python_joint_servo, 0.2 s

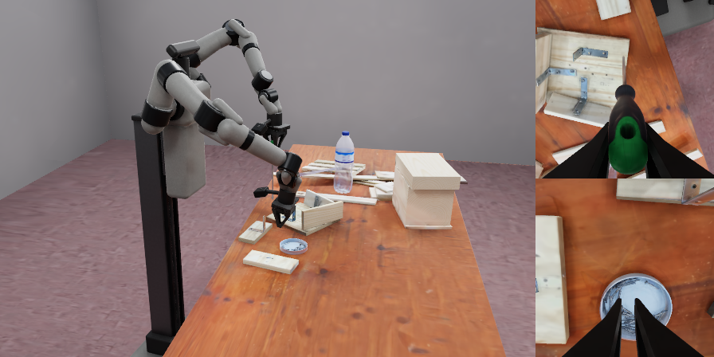R joints -68 25 -86 -63 -34 -55 -48, 400 -115 93, -21 3 -98, 1 100 3, 10. L joints -121 49 -113 -122 35 26 -51, 294 117 283, 0 0 -100, -95 30 0, 24. Camera 923 -1647 847, -33 88 -34, 94 35 0
right.servo_j([-1.182, 0.441, -1.496, -1.091, -0.596, -0.961, -0.830])
right.gripper.move(0.010)
left.servo_j([-2.120, 0.852, -1.978, -2.121, 0.617, 0.457, -0.885])
left.gripper.move(0.024)

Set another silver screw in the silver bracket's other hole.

right.servo_j([-1.168, 0.435, -1.469, -1.122, -0.826, -0.981, -0.705])
right.gripper.move(0.011)
left.gripper.move(0.013)
